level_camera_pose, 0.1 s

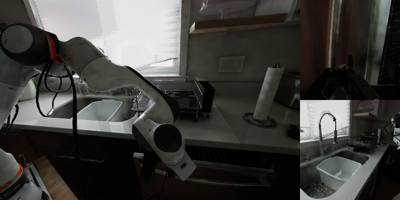R 80 497 414, 14 85 51, 16 -52 84, 56. Camera 417, -2 40 92, 100 5 0
R520624353514585551516448584056

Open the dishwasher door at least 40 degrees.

R520624353513585551516447583056
